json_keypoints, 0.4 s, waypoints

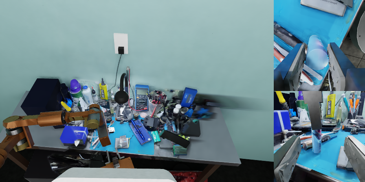R 377 96 60, 93 38 2, 38 -93 -3, 40. L 447 132 72, 2 -7 -100, -95 -31 0, 19. Camera -15 -23 960, 68 -1 -73, 1 -100 2
{"right": {"points": [265.8, 50.8, 58.3, 365.7, 123.7, 61.2, 388.3, 68.0, 59.4]}, "left": {"points": [444.2, 140.9, 191.6, 428.8, 126.0, 71.9, 465.6, 138.0, 71.9]}}

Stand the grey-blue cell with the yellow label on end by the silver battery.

{"right": {"points": [258.3, 44.6, 61.8, 358.5, 117.1, 64.1, 380.9, 61.4, 62.6]}, "left": {"points": [444.2, 140.9, 189.6, 432.2, 127.2, 69.9, 462.2, 136.9, 69.9]}}
